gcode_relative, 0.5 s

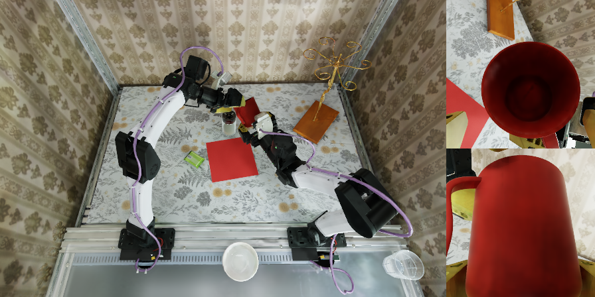R 366 -81 224, 90 44 -3, 44 -88 18, 75. L 392 -22 268, -1 -87 -50, -43 -45 78, 93. Camera -160 6 933, 50 2 -87, 0 -100 -2

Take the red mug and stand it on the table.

T1 G91 G1 X0.0 Y0.0 Z0.0 A0.0 B0.0 C0.0 S69.2
T2 G91 G1 X0.5 Y-16.4 Z-9.3 A-0.2 B-0.1 C0.0 S92.8
